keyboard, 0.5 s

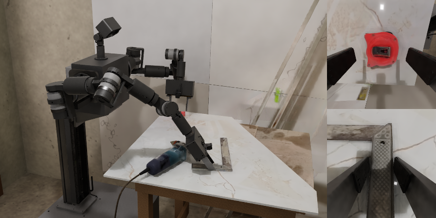R 200 776 1438, 56 83 -4, -7 0 -100, 40. L 87 736 2034, -5 98 -20, -96 0 28, 86. Camera 806, 0 34 94, 100 0 0

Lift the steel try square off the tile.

R> x21 L> d1 r5 w2
